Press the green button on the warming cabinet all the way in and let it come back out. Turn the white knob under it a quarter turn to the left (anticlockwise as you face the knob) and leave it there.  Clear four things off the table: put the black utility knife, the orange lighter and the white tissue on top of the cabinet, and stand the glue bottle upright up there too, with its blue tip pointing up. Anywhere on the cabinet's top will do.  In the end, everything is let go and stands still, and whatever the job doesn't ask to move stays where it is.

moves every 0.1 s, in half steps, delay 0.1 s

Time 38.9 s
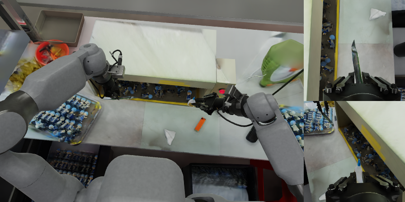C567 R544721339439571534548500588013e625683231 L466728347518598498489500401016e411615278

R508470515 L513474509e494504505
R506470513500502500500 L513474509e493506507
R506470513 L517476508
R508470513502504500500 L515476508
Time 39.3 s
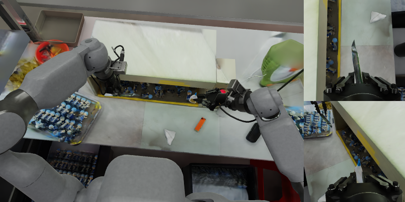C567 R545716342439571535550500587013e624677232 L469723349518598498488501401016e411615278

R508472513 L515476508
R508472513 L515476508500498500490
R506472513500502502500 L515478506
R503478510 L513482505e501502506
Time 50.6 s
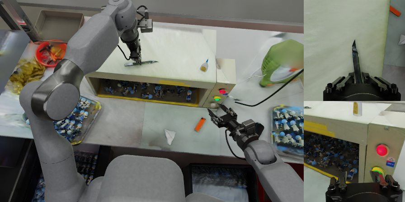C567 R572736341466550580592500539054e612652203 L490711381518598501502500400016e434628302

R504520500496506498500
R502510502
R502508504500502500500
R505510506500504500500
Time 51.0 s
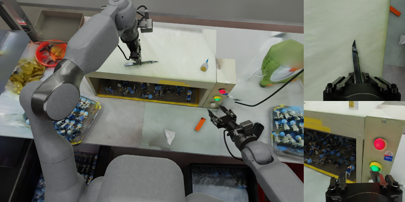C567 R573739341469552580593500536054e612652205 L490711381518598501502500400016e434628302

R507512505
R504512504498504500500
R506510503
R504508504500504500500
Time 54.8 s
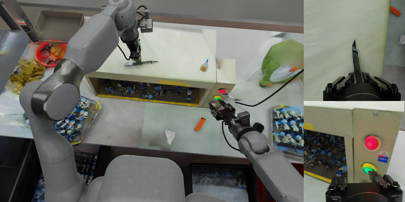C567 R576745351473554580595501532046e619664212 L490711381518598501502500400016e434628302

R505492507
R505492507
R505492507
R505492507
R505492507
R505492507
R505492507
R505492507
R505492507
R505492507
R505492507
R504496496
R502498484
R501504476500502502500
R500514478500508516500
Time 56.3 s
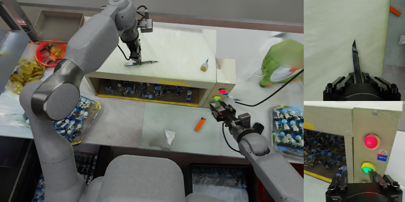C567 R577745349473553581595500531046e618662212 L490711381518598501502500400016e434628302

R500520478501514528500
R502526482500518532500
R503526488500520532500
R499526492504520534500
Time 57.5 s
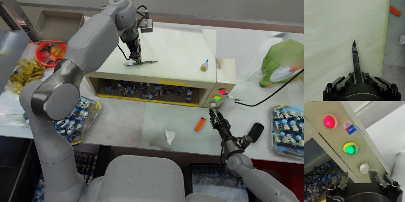C567 R579757346483528594582557498046e622674217 L490711381518598501502500400016e434628302

R503520506504514520500
R504514504503510512500
R503508506503506510500
R505506507503508510500
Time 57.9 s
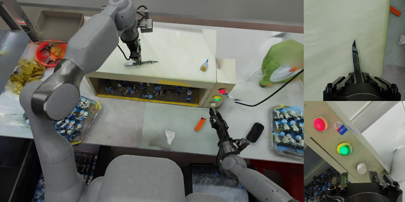C567 R580759347487524596576565494046e623679219 L490711381518598501502500400016e434628302

R505508509503508510500
R503508508503506508500
R503506508503506508500
R502504504500504504500
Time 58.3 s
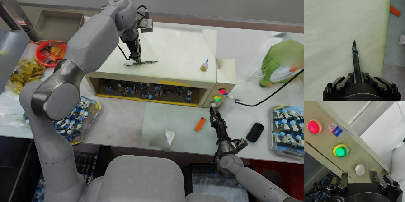C567 R580761349491521597571570492046e624683221 L490711381518598501502500400016e434628302

R500504504
R503502506
R501500510
R503500510
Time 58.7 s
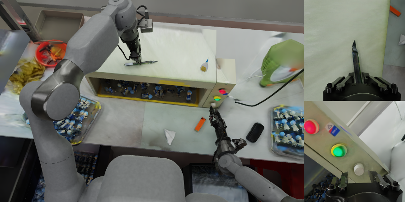C567 R581761350491521597571570491046e624684221 L490711381518598501502500400016e434628302

R501500510
R503500510
R501498510
R503498510
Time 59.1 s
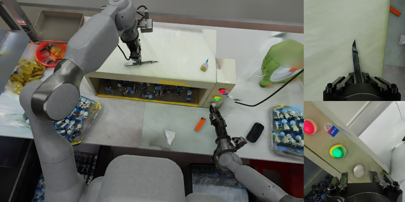C567 R581762352491521597571570491046e624686222 L490711381518598501502500400016e434628302

R501498510
R501498508
R500498504
hold
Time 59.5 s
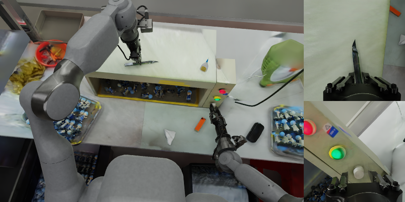C567 R581762353491521597571570491046e624687222 L490711381518598501502500400016e434628302

hold
hold
R500498502502500502467
R500498502502500502467
R502502500500502500476
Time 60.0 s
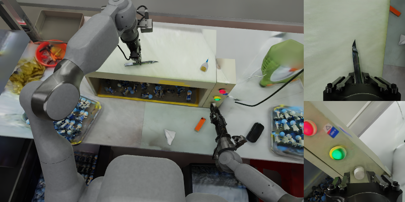C567 R581762353491521597571570492025e625687222 L490711381518598501502500400016e434628302

R498500500500500500489
R498500500500500500488
R498500500500500500488
R498500500498500484490
R498500500496500466490
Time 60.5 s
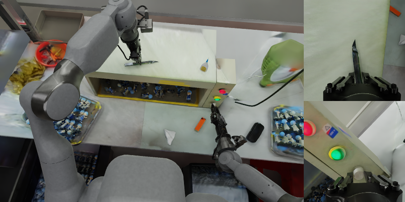C567 R581762353492521597573568491025e625687222 L490711381518598501502500400016e434628302

R498500500494500462490
R498500500494500462490
R498500500496500462490
R498500500496502462490
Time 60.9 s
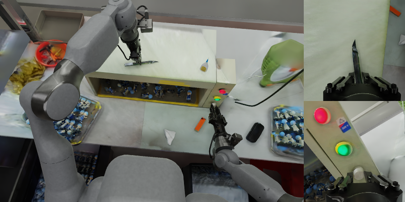C567 R581762353498526597589545489025e625687223 L490711381518598501502500400016e434628302

R498500500496502462490
R498500500496500462490
R498502500496500462490
R498502500494500462490
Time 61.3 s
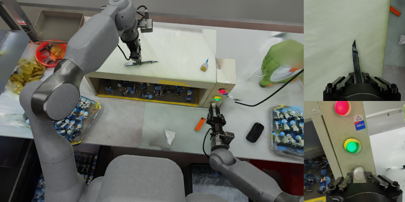C567 R581762353507528596598517488025e625691224 L490711381518598501502500400016e434628302

R498502500494500462490
R498502500496500462490
R498502500496500462490
R498502500496500462490
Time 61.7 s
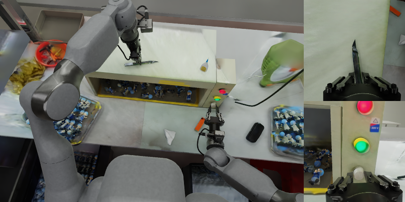C567 R581762353515528595599488488025e625695226 L490711381518598501502500400016e434628302

R498502500496500462490
R500502500496502462490
R500502500496502462490
R500502500494500462490e493542507
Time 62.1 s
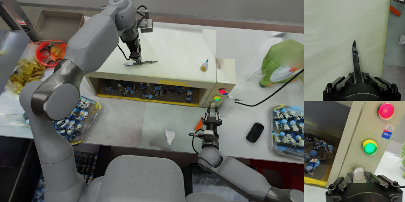C567 R581761353525525594590457488025e624703230 L490711381518598501502500400016e434628302

R500502500493500460490e492542503
R500502500496500462490
R500502500497500470490
R500502500497500476490
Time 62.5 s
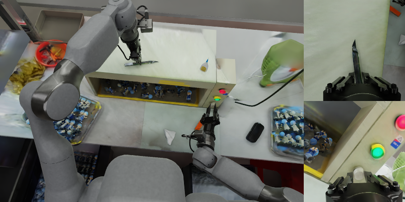C567 R581761353530522593577436490025e623709231 L490711381518598501502500400016e434628302

R500502500499502488490
hold
hold
hold
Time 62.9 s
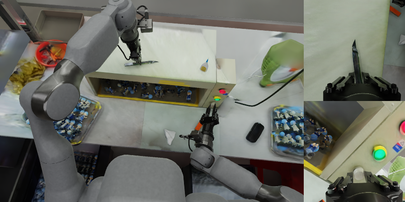C567 R581761353532520592571431490025e622711232 L490711381518598501502500400016e434628302

hold
R502502500500500500527 L500498500500500500540
R502502500500500500527 L500498500500498500540
R500500500500500500521 L500486498500498500540
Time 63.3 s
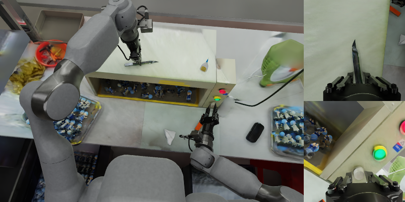C567 R581762353532520592571431490037e622711232 L490711381518598501502500400030e434628301

R500498500500500500505 L501474494500500500540
L503470488502500498533
L502472484502500498522
L504476479502500498508
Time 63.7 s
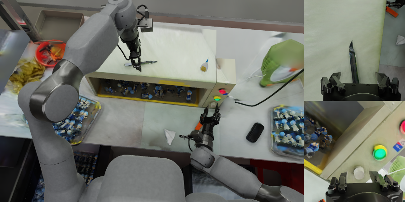C567 R581762353532521592571431490050e622711232 L490708378518598500502500400086e433626299

L505480475502502496500
L507484473501504494500
L507486473501504492500
L509488473501504492500
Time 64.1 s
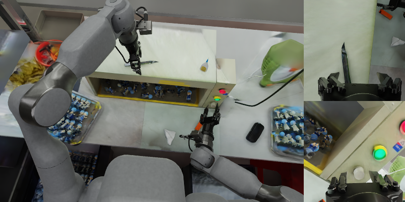C567 R581762353532520592571431490050e622711232 L491706373521598499500499400087e430623296

L507488475501502492500
L507490475501502492500
L507492473503504492500
L507494471503504492500
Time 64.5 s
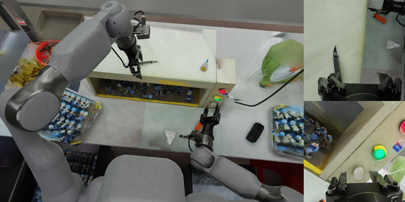C567 R581762353532520592571431490050e622711232 L492705368526597499498499400087e425621293

L509496471501504492500
L509496473501504492500
L509496473501504492500
L509494473501504492500
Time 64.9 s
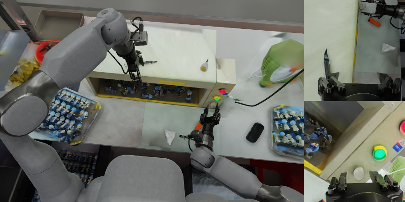C567 R581762353532520592571431490050e622711232 L494706361531595498495499400087e419620290

L509498473501504492500
L509500473501504492500e486490479
L509502473501504492500e488490479
L503504477501502494500
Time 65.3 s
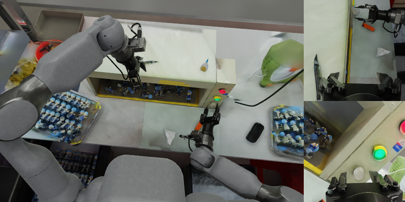C567 R581762353532520592571431490050e622711232 L496706356536593497492499400087e415620288

L503506475501502494500
L505504475501504492500
L509504477501504492500
L510508479501502492500e491496489
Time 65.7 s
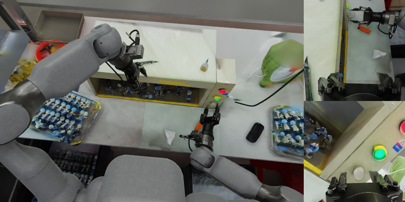C567 R581762353532520592571431490050e622711232 L497709351540591495490500401087e411619285

L511510477501504494500e493496489
L506512479500502496500
L508512481499502494500
L510514483501502492500
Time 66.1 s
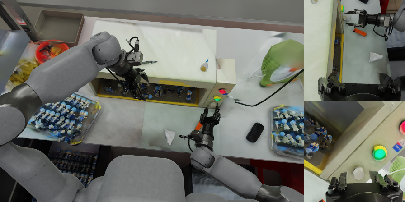C567 R581762353532520592571431490050e622711232 L498712346544590494488499401087e409619284

L508518485501504492500
L508520485499504494500
L510520485499502494500
L512520485499502494500
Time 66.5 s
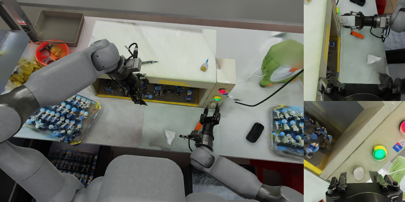C567 R581762353532520592571431490050e622711232 L500716343548588493485500401087e406621285

L510518485499502494500
L509520489
R500500498e503492506 L509522491501502494500
Re503490506 L511522491501502494500
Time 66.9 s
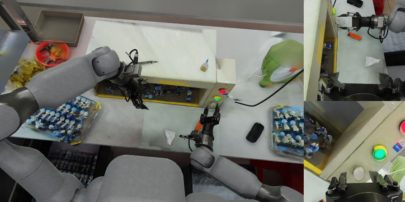C567 R581762353532521592571431490050e622711232 L502721340551586492484500401087e404623286

L509522491500502496500
L509522491500502496500
R500502498 L509522493500502496500
R497500488 L509524493500502496500
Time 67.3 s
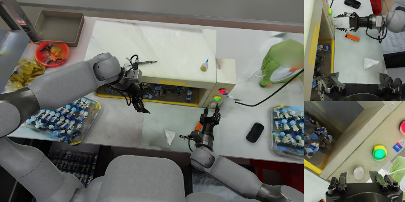C567 R581762353532521592571431490050e622710233 L504726337553584490482500402087e403625288

R496500480 L509524493502500496500
R493502477 L509522493502500496500
R491502477496504504500 L509522491
R491502477491508511500 L507524493500502496500
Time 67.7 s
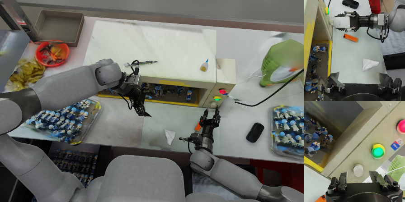C567 R581762350533521592572431490050e623709232 L505731335555583490481500402087e402627291

R488500479491508513500 L509524493e492520517
R488496481493508513500 L507524495
R488498483490512515500 L511520493500500496500
R486498483486514518500 L509520493
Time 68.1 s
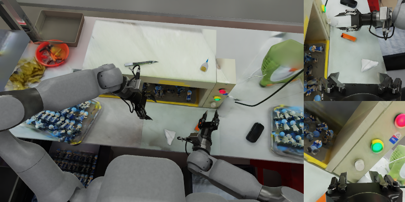C567 R579763345537531588577437489050e622710233 L507736333556582489480500402087e402630294

R482494486488514519500 L509522493
R485494488488514519500 L509522493502500498500
R485494488486514520500 L509522491
R487492489488514519500 L509522491500502498500
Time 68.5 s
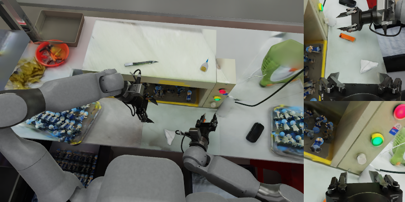C567 R577764341541546579584447487050e621714235 L509741331557581488480500402087e402631296

R485492490490516521500 L509522491
R487496489489512523500 L509524491
R492494497496506515500 L507514495
R500490502e508466517 L504504500e494508505
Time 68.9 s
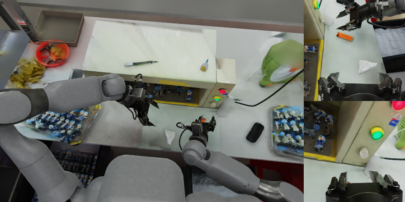C567 R574764338540559570590460483050e621715239 L510746329558581487479500402087e403633298

Re506470517 L503496506e492506501
L503494506
L501496506
L501496506
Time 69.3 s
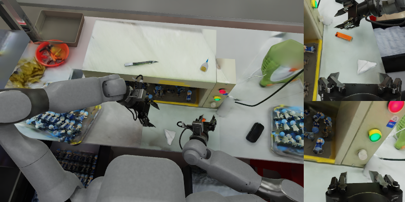C567 R574763339540558571590460482050e622711240 L510746328558581487479499402087e403634299

L501496506
L500498504
hold
hold
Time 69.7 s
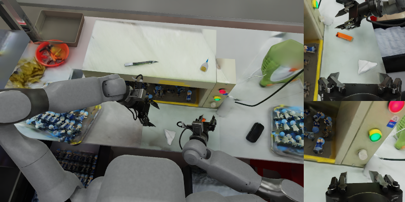C567 R574763339540558571590460482050e622711241 L510746329558581488479500402087e402634299

hold
R495502493493508509500 L504508496500500498500
R488502487488516517500 L507518489
R489490491490522517500 L508528481
R491488491490524515500e491352596 L510530479498502498500
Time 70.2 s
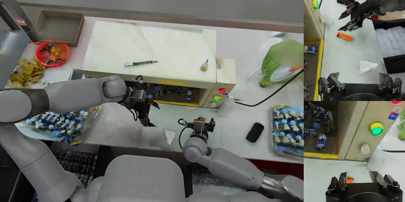C567 R572765336537567565593468479050e622703245 L511748329559580489480501402087e402635299

R494488487490528517500e486376576 L509528477
R500484486490530519500e487408546 L507528477
R499482492496524517500 L508528479500502498500
R491494491496522519500 L510528479
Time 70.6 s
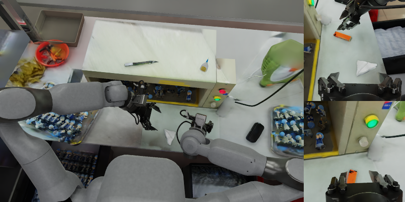C567 R569764333537576553591479465050e621685257 L513752326560579488479501402087e403637302

R486498487496520519500 L509530477
R487496491498518516500 L509530477
R486500487498518516500e496478504 L509528477498504500500
R491500493499514510500e496474504 L509528477e502522518
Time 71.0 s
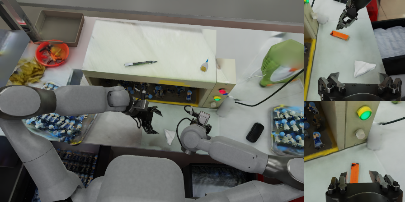C567 R566764329533583545588490453050e620683258 L515757323560579488479502402087e405639304

R498498498501508506500 L510526479e502522518
R498502498500504504500 L510522479
R498500498500504504500e496480502 L508520483498500498500
R496500496500504504500e494474505 L508520483
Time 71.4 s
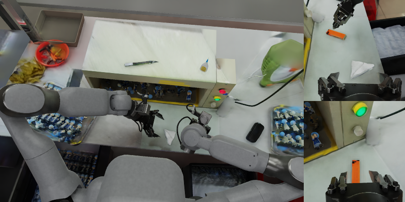C567 R565765328531585543585495447050e620680259 L517762320561579488478502402087e406643307

R498498498500504502500 L506520483
R498502496 L506516485
R496504498500504504500 L506516485
R496506496500504504500e496482502 L507514487
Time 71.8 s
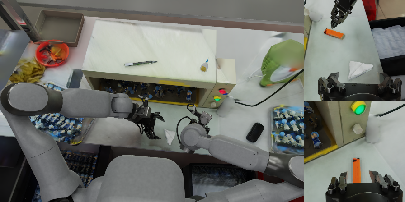C567 R564764327531585542584497446050e619677259 L518765319561578488479501402087e407644309

R498508496498504504500e494478505 L505514487
R498506498500504504500 L505512487
R498506500 L505510487
L505506489
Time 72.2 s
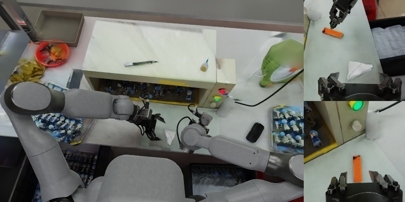C567 R563766327529586541582499443050e619674259 L519767317561578488479501402087e408645310

R500504500e494482505 L505506491
R500504502e493478507 L505508491
R502504502 L505510491
R502506502 L505510491
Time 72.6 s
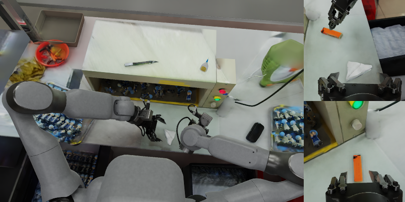C567 R563767327529586541582500443050e618672260 L520768317561578488478501402087e409646311

R502508504 L505510491
R502508504 L507510491
R502506504e493484507 L505508491
R502504504e493480507 L505508493
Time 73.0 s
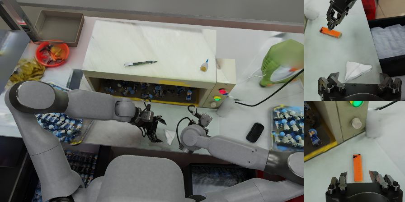C567 R563769327529587541582500443050e618672261 L520769316561578488478501402087e410647312

R505504506 L505508493
R504506504 L507510493
R504504504 L506506495
L502504496
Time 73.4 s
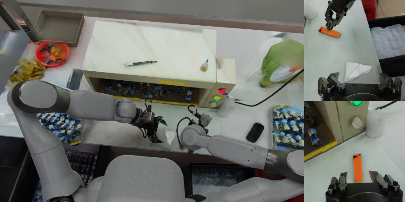C567 R563769327529586541582500443050e617670262 L521771316561578487478501402087e411648313

L502502496
L502502496
L502502496
L502502496
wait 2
R502508504 L506508495
R507516507 L511516495
R509518507 L513518494498502498500
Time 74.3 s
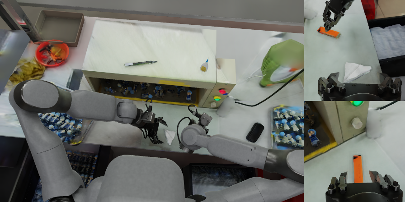C567 R564770328529586541582500443050e617670262 L522772315561578487478501402087e412648313

R507516507 L512516497
R504510504 L506510497
R502510504500502500500 L506508497
R503510506e495492509 L508510499e497518508
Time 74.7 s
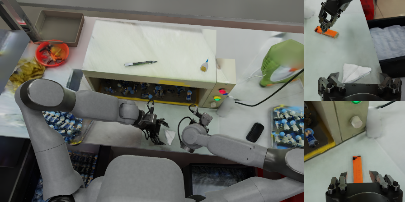C567 R565773329529586541582500443050e617671263 L524775314561578486477500403087e414651315

R505512506 L510512497e497522510
R505508506 L508510499
R505508506 L506508501
R502508504 L506508499
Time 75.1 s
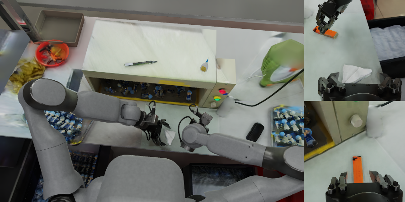C567 R566775330529586541582500442050e616671264 L526776314561578486477500403087e415654317

R502508504 L506508497
R502504504 L504506500e495516507
R502504504 L504506500e493518507
R502506504 L504506502
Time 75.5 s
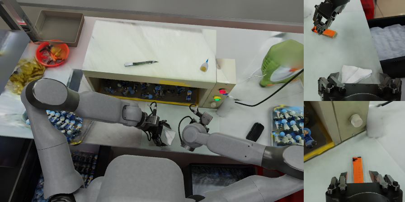C567 R566777331529586541582500442050e616671264 L527778313561578486477500403087e415656318

R502508504 L504506502
R502508504 L504508502
R502508504 L506508499
R502508504 L506508499e497518506
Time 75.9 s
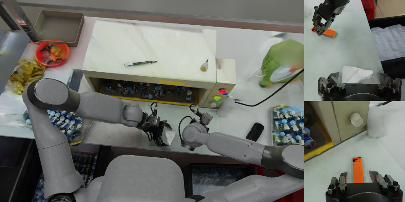C567 R567778332529586541582500442050e616672265 L528779313561578486477500403087e415658319

R502506504 L504506500e493520505
R502506504 L504504502
R502506504 L504506502
L502504502
